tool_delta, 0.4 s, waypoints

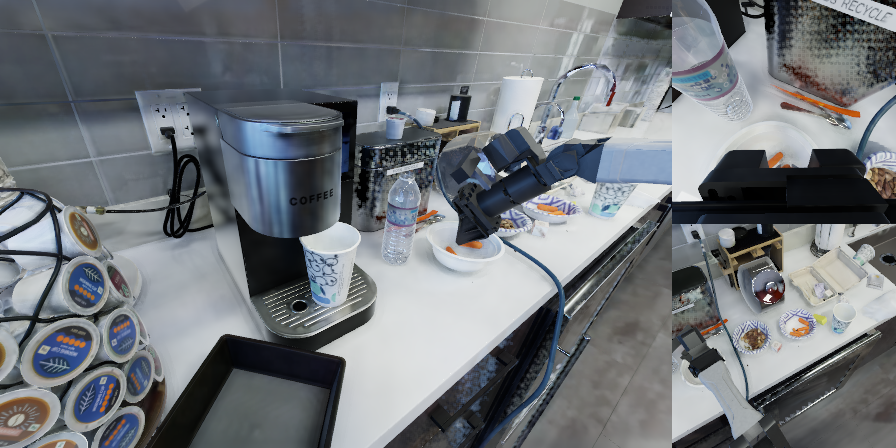R 283 339 540, -50 75 44, 55 -13 83, 15. Camera 380, 1 49 87, 100 -2 0

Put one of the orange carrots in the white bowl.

R495498505499499499514
